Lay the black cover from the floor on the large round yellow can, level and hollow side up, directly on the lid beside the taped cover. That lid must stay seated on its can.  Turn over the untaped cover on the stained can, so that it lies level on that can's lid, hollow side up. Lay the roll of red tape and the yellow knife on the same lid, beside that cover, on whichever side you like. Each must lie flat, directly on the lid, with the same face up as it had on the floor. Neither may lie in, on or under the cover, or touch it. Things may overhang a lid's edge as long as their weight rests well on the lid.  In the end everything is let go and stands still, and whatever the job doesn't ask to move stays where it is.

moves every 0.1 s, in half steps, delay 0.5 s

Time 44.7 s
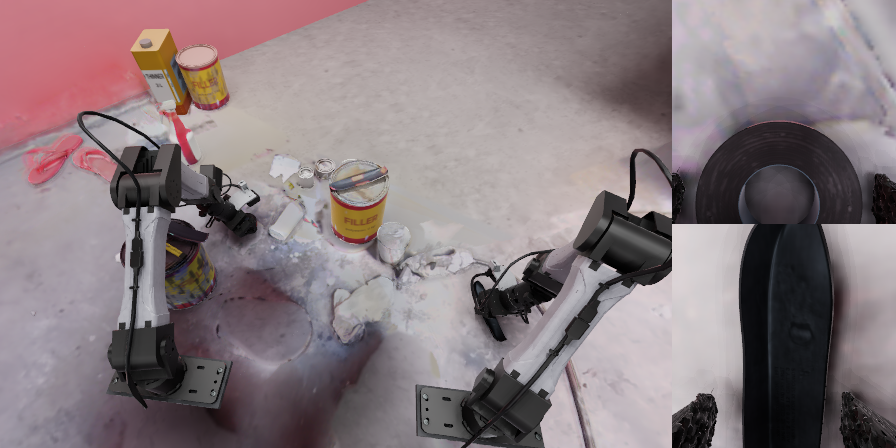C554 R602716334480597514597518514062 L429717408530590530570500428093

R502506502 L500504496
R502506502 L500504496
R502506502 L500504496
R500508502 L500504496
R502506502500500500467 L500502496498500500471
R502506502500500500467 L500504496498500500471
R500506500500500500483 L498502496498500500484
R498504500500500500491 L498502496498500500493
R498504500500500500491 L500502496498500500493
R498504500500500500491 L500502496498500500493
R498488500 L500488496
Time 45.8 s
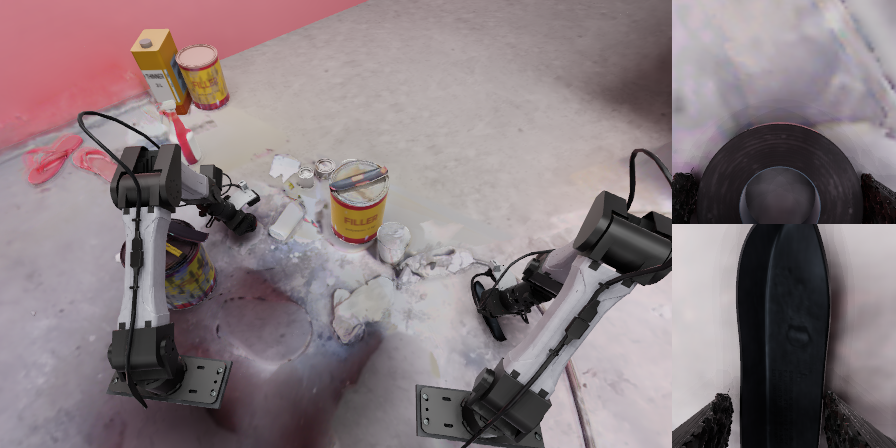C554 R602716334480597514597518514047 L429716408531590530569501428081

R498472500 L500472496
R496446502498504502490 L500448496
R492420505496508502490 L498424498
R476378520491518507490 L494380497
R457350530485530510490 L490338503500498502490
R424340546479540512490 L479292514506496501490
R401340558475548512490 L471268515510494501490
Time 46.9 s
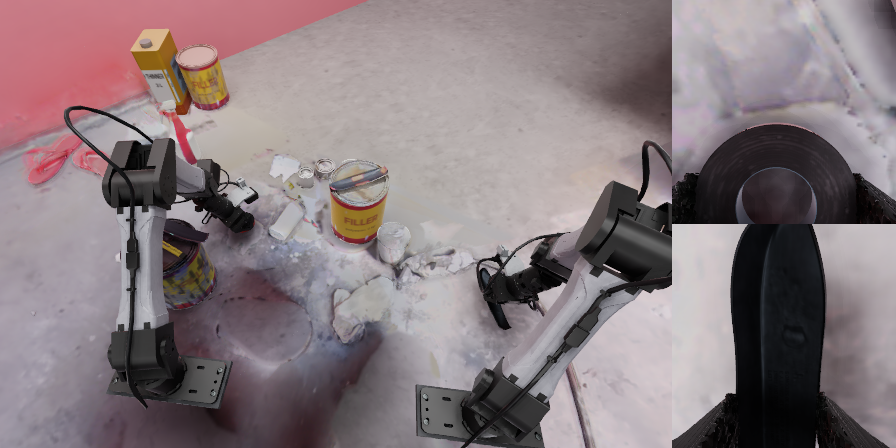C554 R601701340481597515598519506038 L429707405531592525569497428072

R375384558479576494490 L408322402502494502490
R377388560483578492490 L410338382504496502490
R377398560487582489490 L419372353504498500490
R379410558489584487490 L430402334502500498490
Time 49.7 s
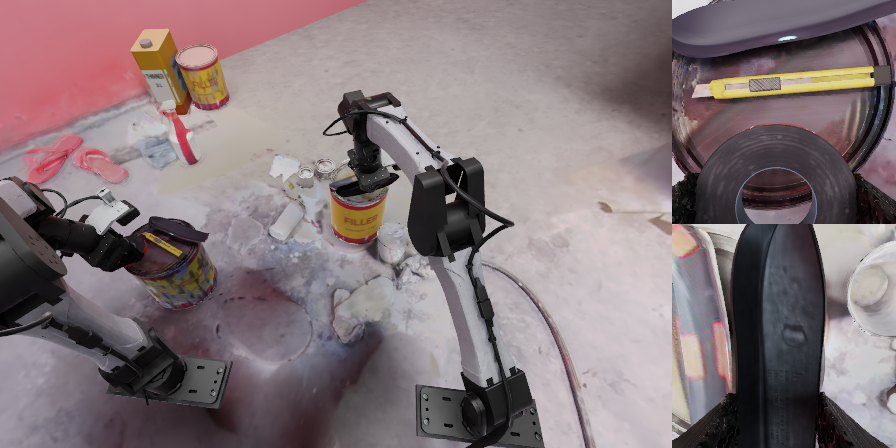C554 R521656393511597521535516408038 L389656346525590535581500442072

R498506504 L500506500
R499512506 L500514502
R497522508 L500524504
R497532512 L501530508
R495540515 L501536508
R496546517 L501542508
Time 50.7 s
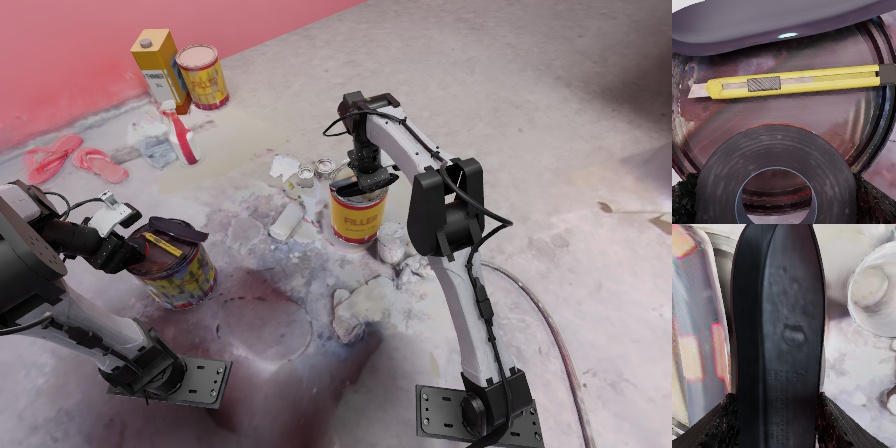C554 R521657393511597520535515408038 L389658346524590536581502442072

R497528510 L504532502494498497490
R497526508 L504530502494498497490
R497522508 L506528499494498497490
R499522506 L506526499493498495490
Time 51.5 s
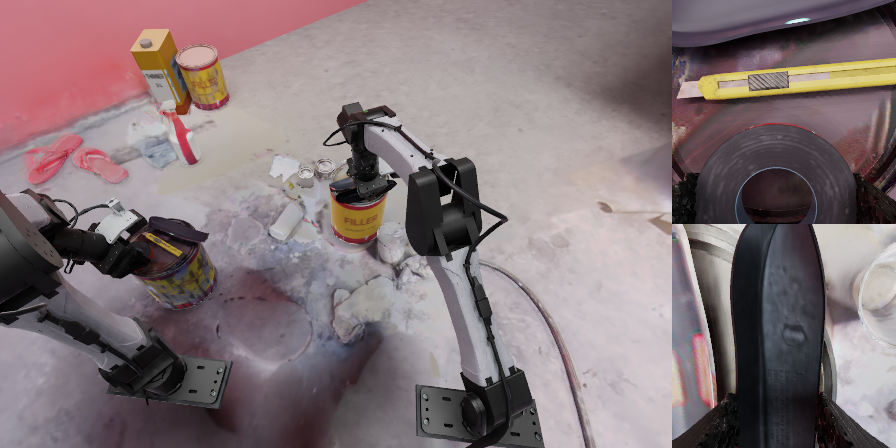C554 R521664394511597520535515408038 L388664347523590537581504442072

R498516504 L504516500494498497490
R500514502 L500508500
R500508500
hold
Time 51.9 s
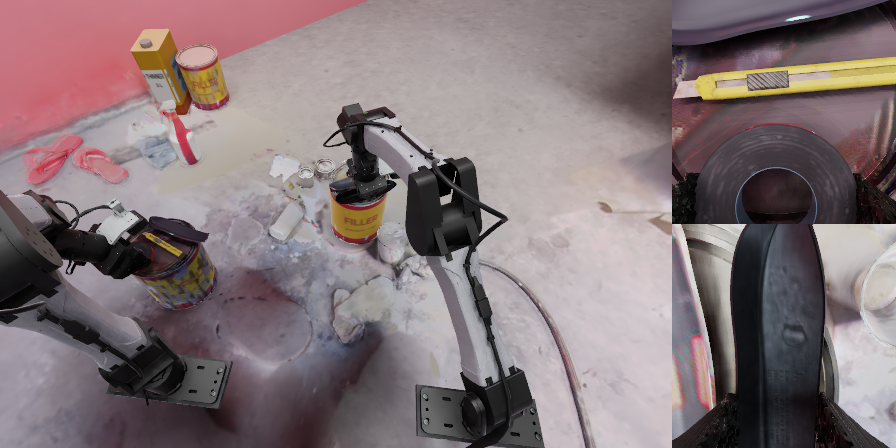C554 R521664394511597521535516408038 L389665347523590537581503442072

L496500498
hold
hold
hold
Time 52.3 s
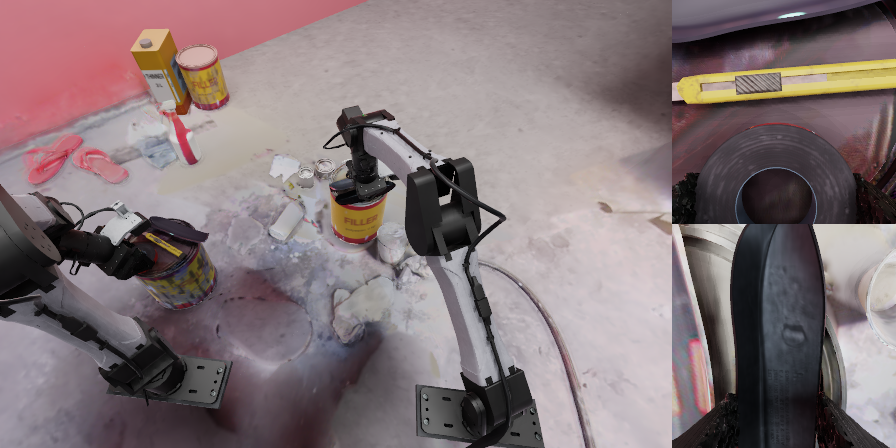C554 R521666395511597521535516408038 L390667347525590535581500442072

R500500498500500500514 L498500500500500502517
R500500498500500500508 L498498500500500500517
R500500498500500502505 L498498500500500500513
R501500494
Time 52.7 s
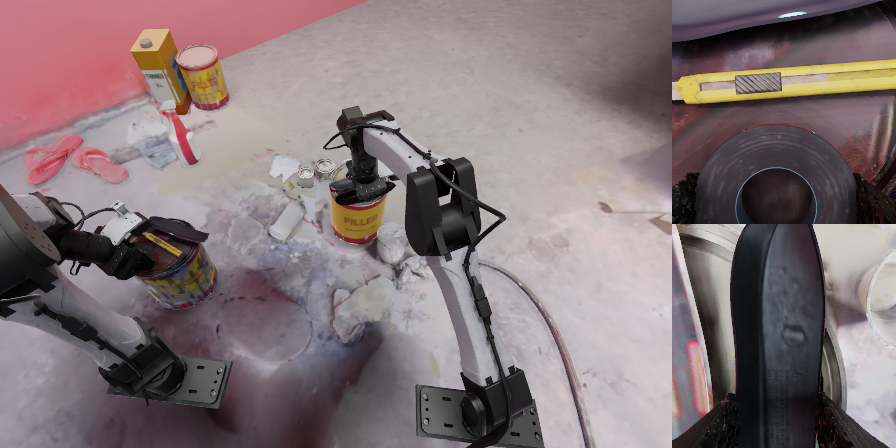C554 R521666395511597521535516408038 L390667347525590535582500442072

R501488494 L500486500
R501476490 L500474500
R503462488 L500460500
R503448486 L500448500
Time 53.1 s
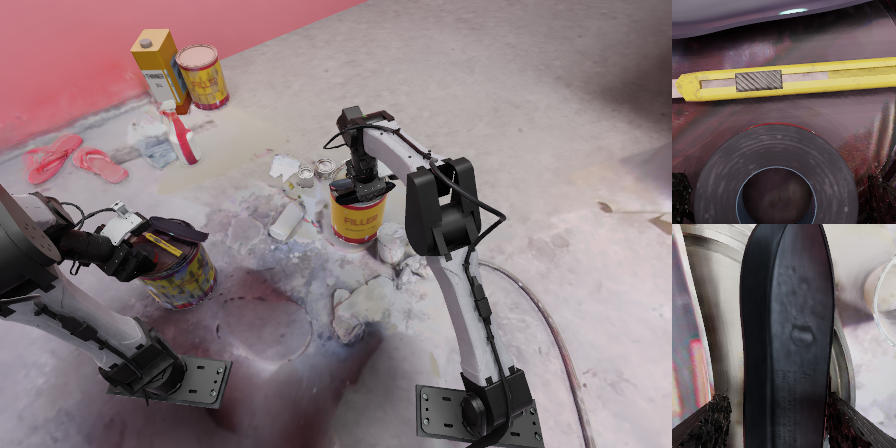C554 R520666395510597523535518408048 L389667347525590535582500442087

R504434483 L498434496
R504420482 L495426494
R508404483503490492500 L483410488
R512394481506482483500 L474400480
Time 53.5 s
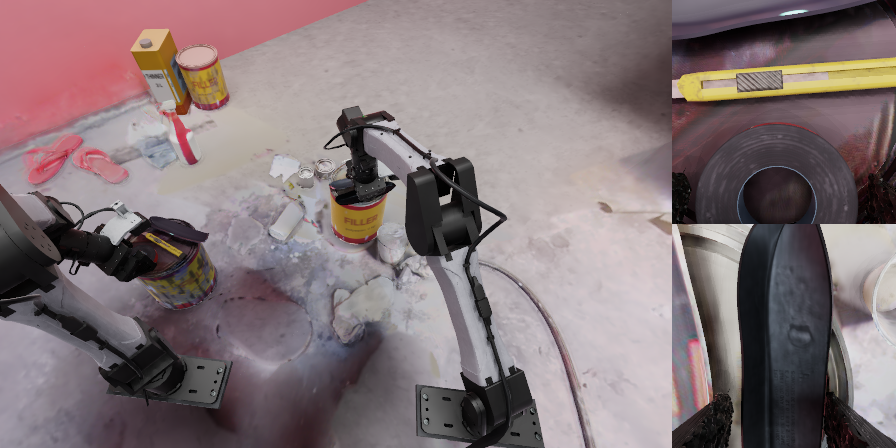C554 R520666395510597523535518408047 L389666347525591534582500442087

R524384474507470471500 L469402475500502500505
R529370469508462459500 L477408472500504498505
R531370469508460457524 L491428471498506496505
R535378466506462457524 L499442474498508496500
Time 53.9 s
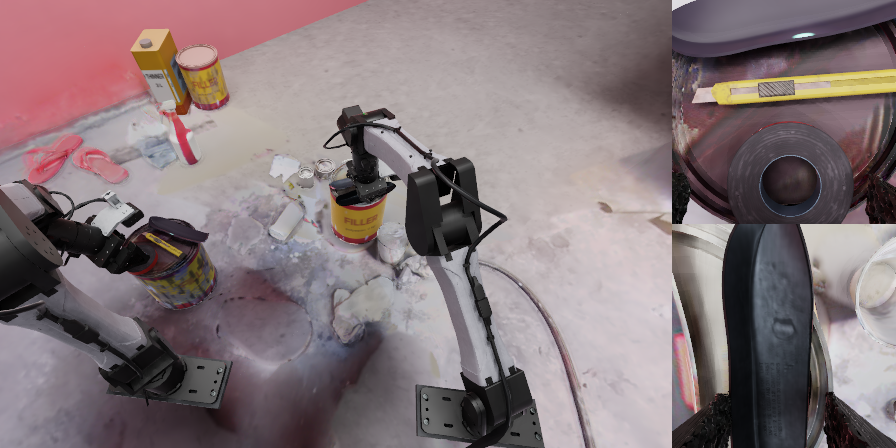C554 R521665393511598519536514408047 L388659348524591535582500443087

R535396472504468463536 L508464477498506496500
R536408476503476470524 L512478483500506496500
R528426481504484478513 L513486485500504496500
R521438486504490483500 L509486489
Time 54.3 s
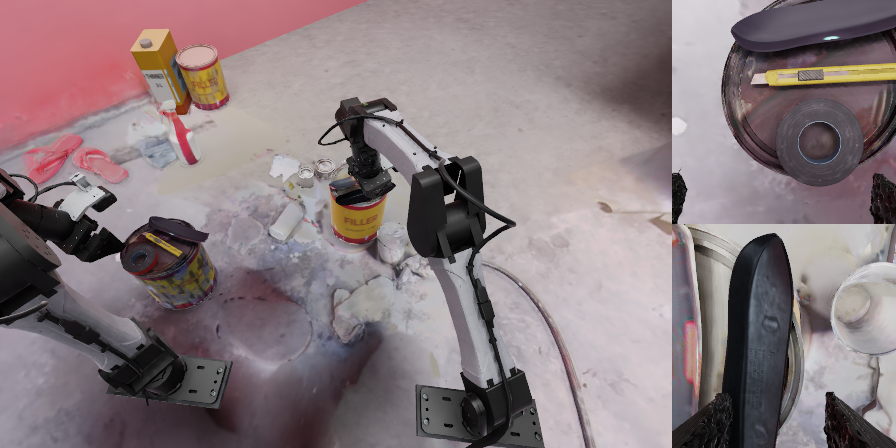C554 R523658390516597519545510411047 L381647348522591536583502444092

R515442488507494489500 L507486489
R511444491507494491500 L505486491
R509444491507496493500 L505486493
R510442495509496493500 L504486498
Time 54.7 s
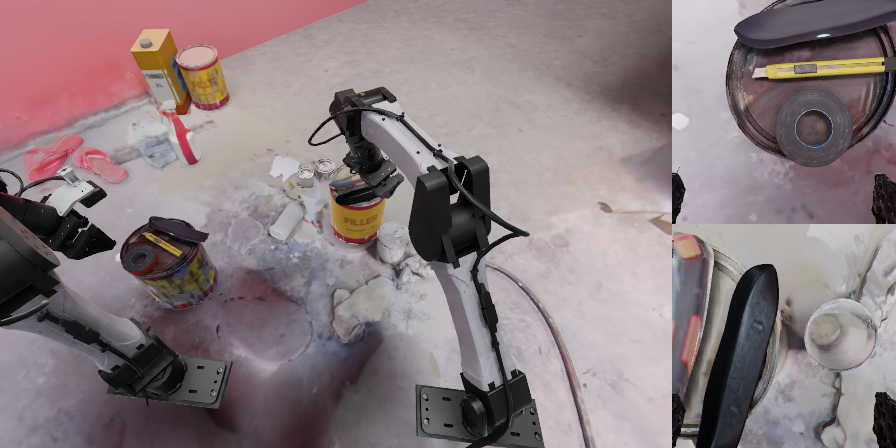C554 R526648387528593523561501421093 L380642346524591534582500443093

R508448495510498495500 L502486502
R506462499508498497500 L500488504
R504484500 L500492504
L502496504
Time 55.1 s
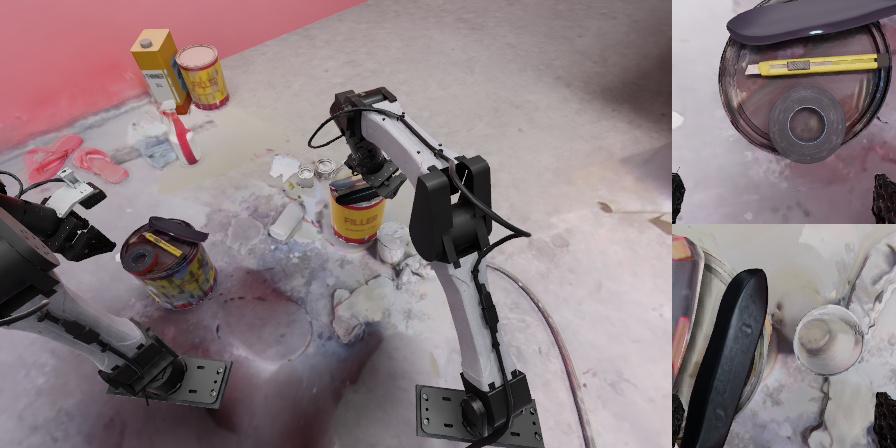C554 R527648386530593522563498422093 L380642345525591533582498443093

R500510500 L502500502
R498510500
R498510500
R498510500
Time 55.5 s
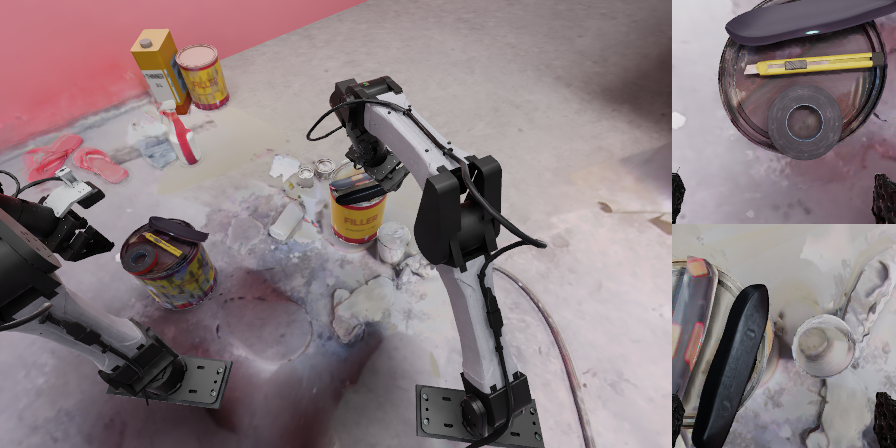C554 R528640385531591527564501423093 L380641344524591533581499442093

R498510500
R498510500
R498510500
R498508500
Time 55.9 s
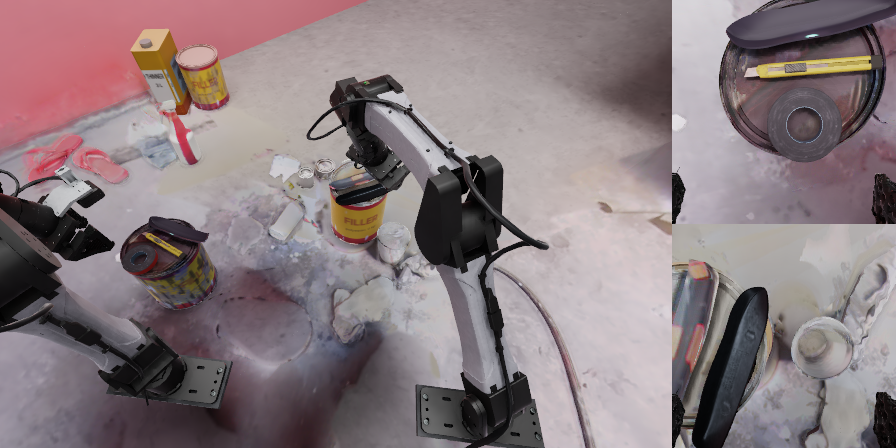C554 R528639385532591527564501423093 L381640344525591534581499442093

R498508502
R498508502
R498508502
R498506502
R498506502
R498506502
R498506502
R498506502
R498506502
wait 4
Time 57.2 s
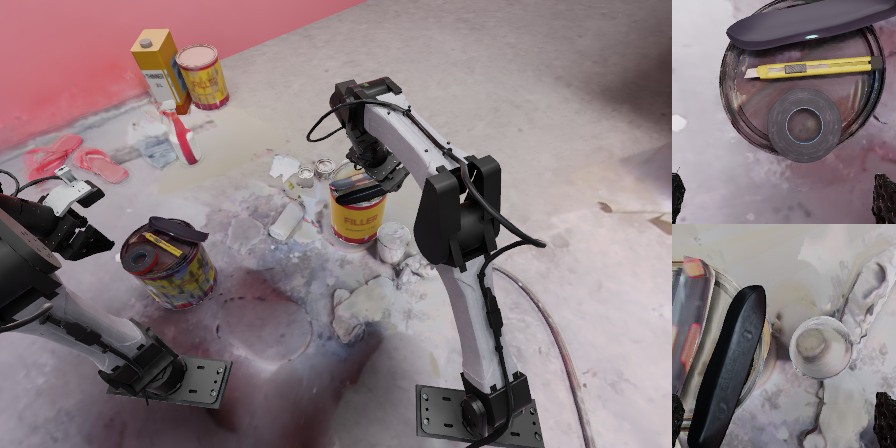C554 R528641385532591526564499423093 L381640344525591534581500442093

done
